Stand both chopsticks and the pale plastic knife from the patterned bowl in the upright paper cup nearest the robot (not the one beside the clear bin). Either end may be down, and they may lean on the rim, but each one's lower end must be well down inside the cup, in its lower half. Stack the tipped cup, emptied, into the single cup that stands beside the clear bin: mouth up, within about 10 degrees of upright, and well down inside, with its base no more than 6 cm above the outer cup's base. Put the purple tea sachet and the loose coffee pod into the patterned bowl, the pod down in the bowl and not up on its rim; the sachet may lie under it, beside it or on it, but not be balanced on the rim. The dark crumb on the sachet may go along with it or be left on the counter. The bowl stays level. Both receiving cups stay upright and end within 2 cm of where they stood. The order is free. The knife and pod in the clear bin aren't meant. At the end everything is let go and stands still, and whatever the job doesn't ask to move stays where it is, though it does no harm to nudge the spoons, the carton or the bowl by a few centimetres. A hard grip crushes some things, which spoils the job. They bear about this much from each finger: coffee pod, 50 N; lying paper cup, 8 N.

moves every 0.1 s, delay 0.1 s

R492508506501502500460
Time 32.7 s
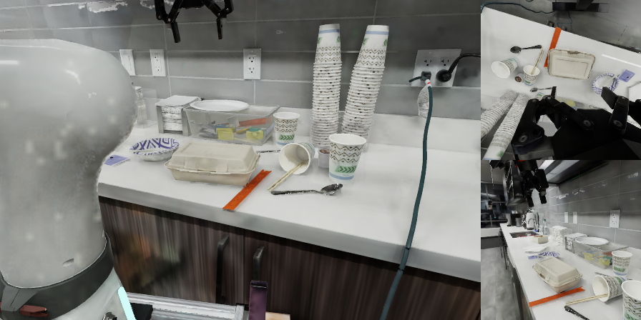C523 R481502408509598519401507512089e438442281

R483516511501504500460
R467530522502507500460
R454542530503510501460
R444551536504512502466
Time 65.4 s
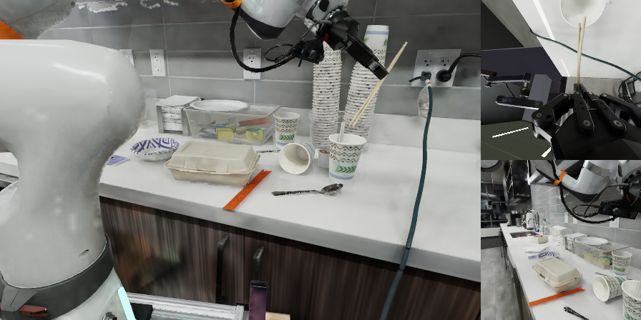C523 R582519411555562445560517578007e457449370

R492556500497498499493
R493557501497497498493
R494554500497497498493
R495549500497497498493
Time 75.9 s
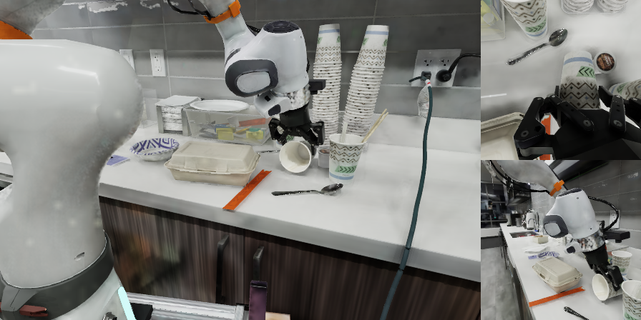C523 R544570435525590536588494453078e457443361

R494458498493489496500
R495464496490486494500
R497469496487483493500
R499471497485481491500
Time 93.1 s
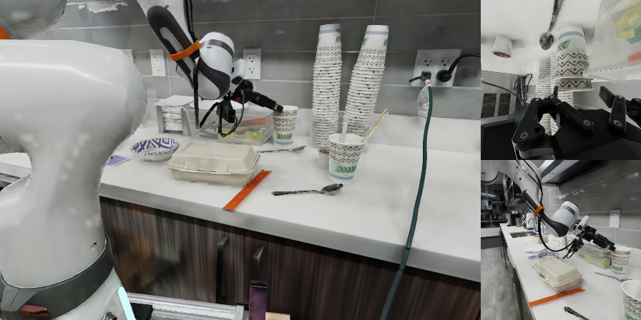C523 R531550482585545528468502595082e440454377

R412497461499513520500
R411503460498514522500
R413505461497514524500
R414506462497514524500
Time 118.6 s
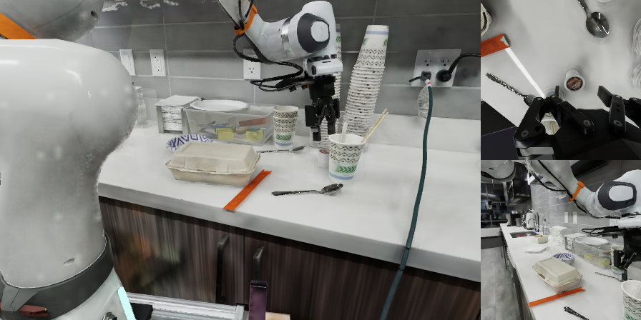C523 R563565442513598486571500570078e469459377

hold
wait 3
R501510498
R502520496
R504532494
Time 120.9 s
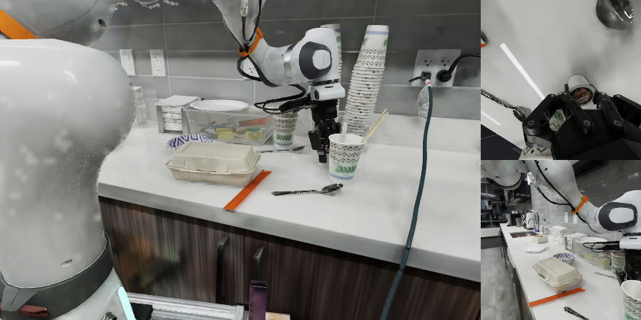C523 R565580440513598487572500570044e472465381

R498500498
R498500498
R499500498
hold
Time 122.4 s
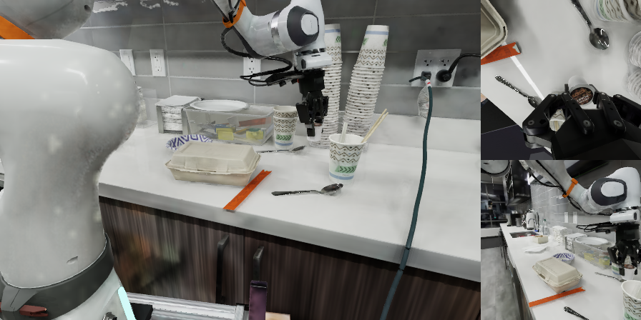C523 R553559444514598488568499573044e464453373

R417485509499493501490
R416494509499492500490
R418498511499492500490
R420498513500492500490
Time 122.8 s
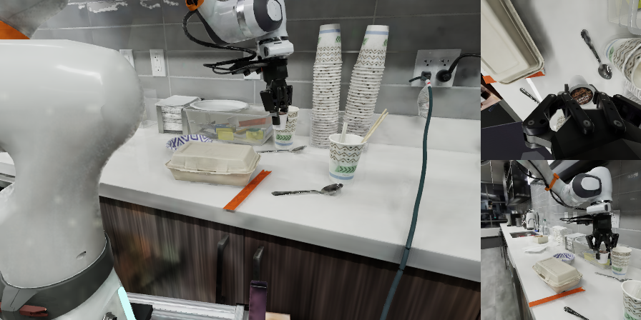C523 R528554449514598488560501580044e455445365

R421497515501491499490
R423496516502491499490
R423495517502491499490
R424495517502492499490
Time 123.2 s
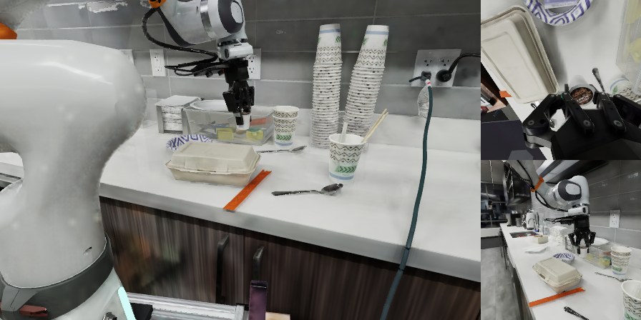C523 R498555455515598490548502588044e448441360

R425495518502492499490
R425495519501492499490
R430506519501492499490
R434516519501493499490
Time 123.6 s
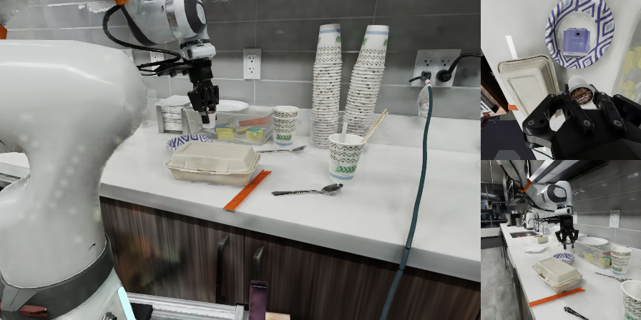C523 R475555460516598492539502592044e444440358

R456531515501496498490
R475544513
R494546511
R504543510
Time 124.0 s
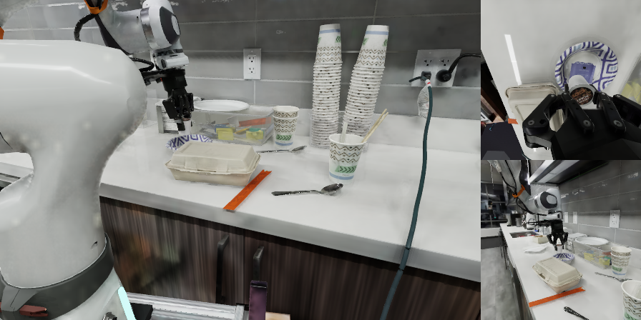C523 R458563462516598494532501595044e439442360

R507533510
R506525510501503500490
R504515510501503501490
R504508510501503501490
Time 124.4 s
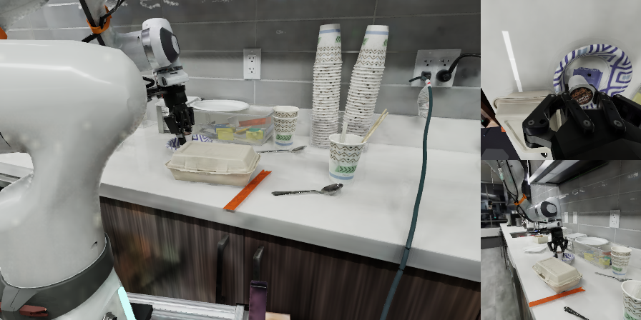C523 R459574462519598493531501595044e437445365

R503503510501503502490
R503502510501503502490
R503502509501503502490
R502502509501503501490
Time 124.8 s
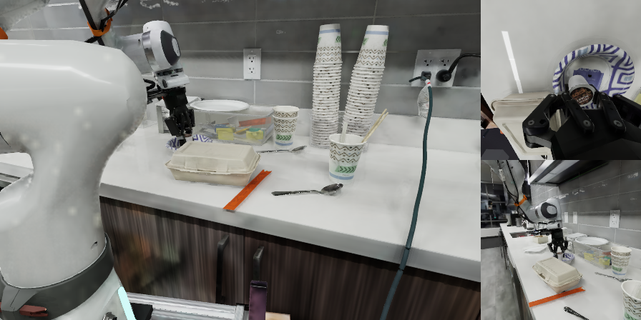C523 R459574462518598493531501595044e437445366

R503501509
R502501508
R501502506
R500502503
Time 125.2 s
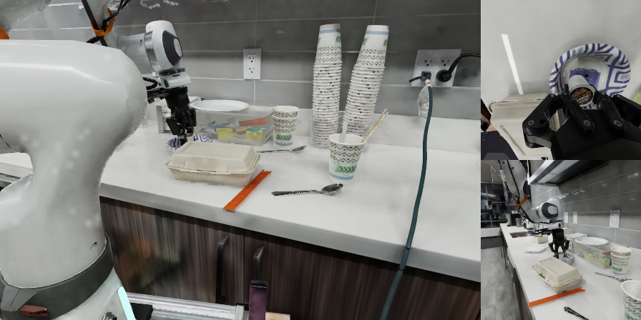C523 R460575464517598494533500594044e437446367

hold
hold
R500498499
R500498498
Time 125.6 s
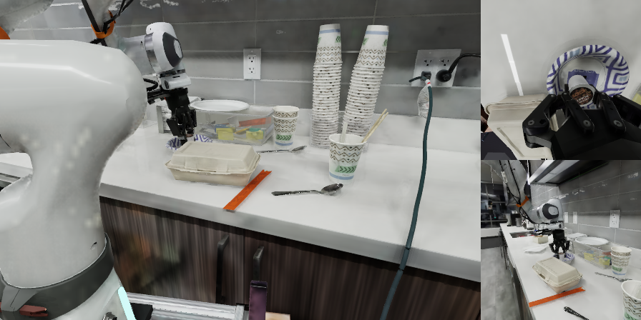C523 R460575465518598494533500594044e437447368

R500498498
R500498498
R500498498
R500498498
R500498498
R500498498
R500498498
R500498498
R500498499
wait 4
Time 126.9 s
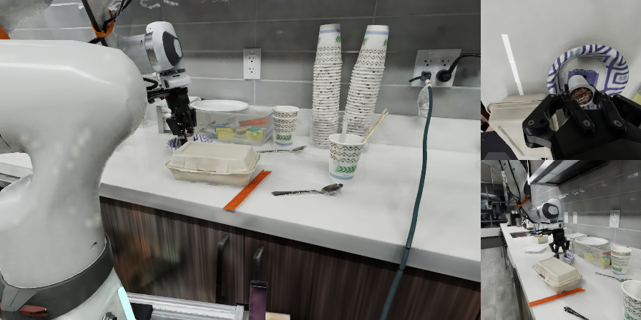C523 R459575464517598494534500594044e437447368

hold
hold
R500501499500500500520
R500501499500500500520
R500501499500500500520
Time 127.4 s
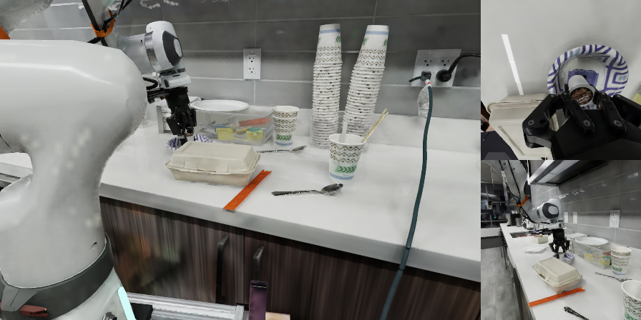C523 R459575464517598494534500594047e437447368

R500501499500500500513
R500501499500500500505
hold
hold
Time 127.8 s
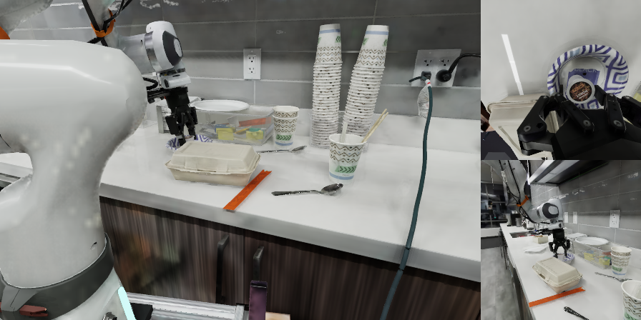C523 R459575464517598494534500594064e437446368

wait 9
R499491501
R497482501
R495468502
R493457502
R494450502499500499525
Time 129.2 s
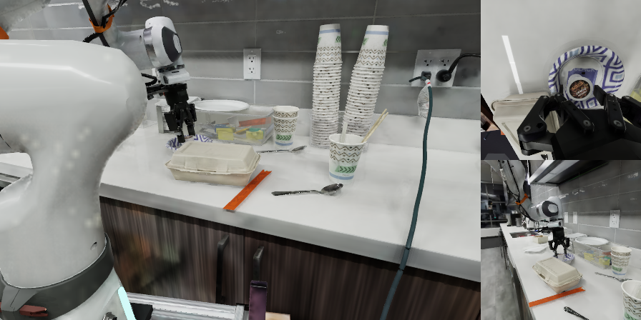C523 R458571465516598494534500594064e438445365

R496447502499500499525
R500456501499500498522
R502465501499501498513
R504480501499501497500
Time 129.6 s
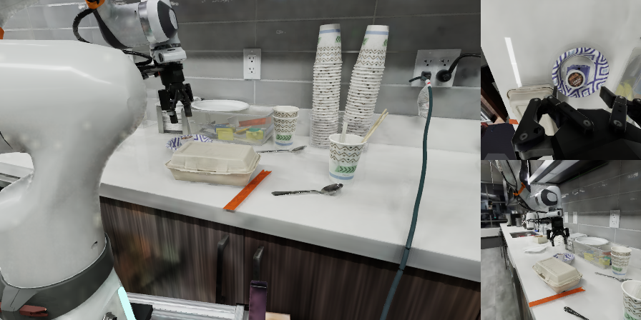C523 R456556465515599494533500594087e439441359

R504490501499501497500
R504497502499501497500
R504499502499501497500
R504499502499500497500
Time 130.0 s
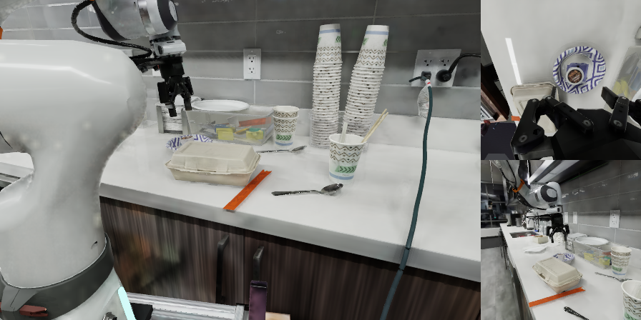C523 R456553465514599495533500594089e440440357

R503499502499500497500
R503499502499500497500
R502499503
R501500503
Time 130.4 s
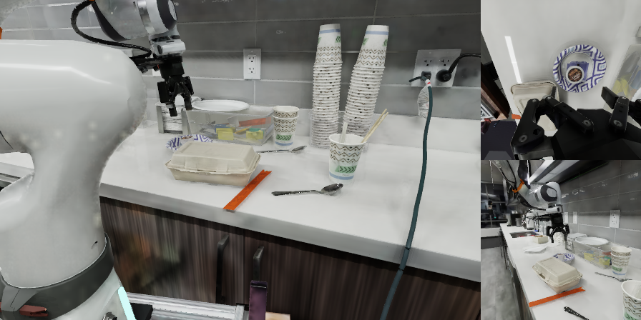C523 R457552464516599494533500594089e440440357

R501501503
R501502502
R501502502
hold
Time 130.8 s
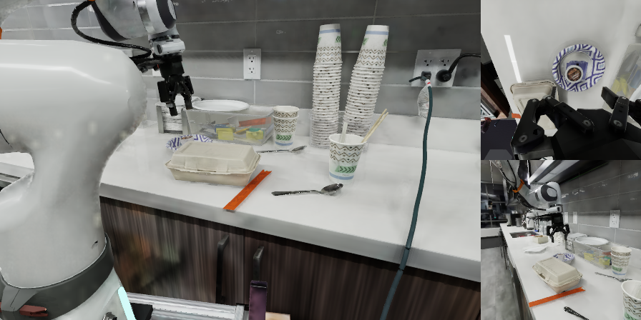C523 R457552465517598494533500594089e440440358

hold
hold
hold
hold
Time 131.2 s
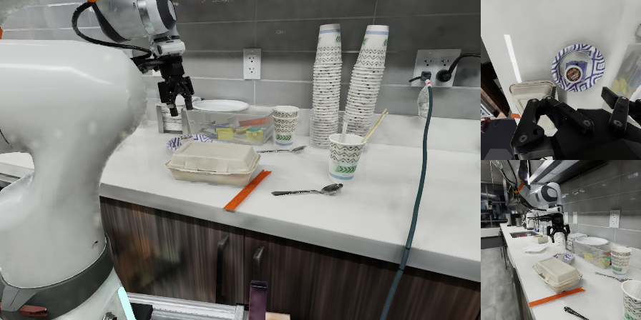C523 R457553465517598494533500594089e439441359

hold
hold
hold
hold
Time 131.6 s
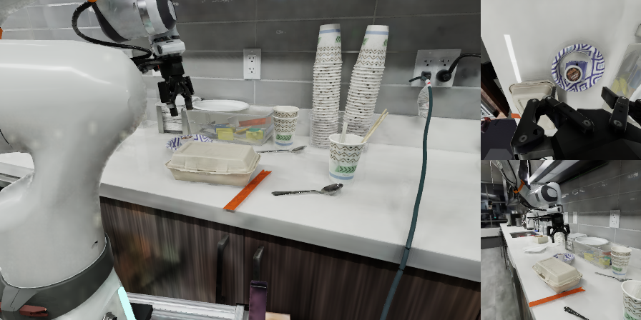C523 R457553465517598494533500594089e439441359

hold
hold
hold
hold
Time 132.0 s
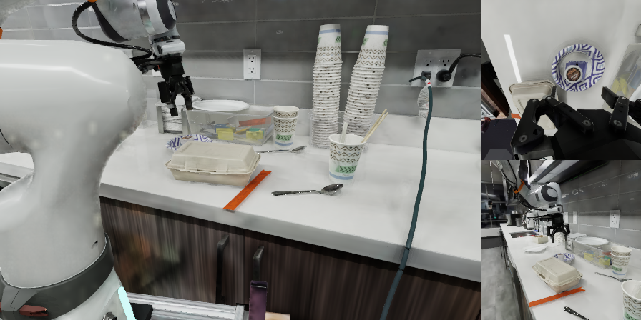C523 R457553465517598494533500594089e439441359

hold
hold
hold
hold
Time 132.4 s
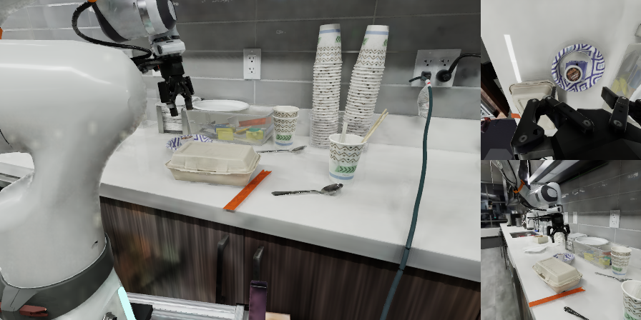C523 R457553465517598494533500594089e439441359

done
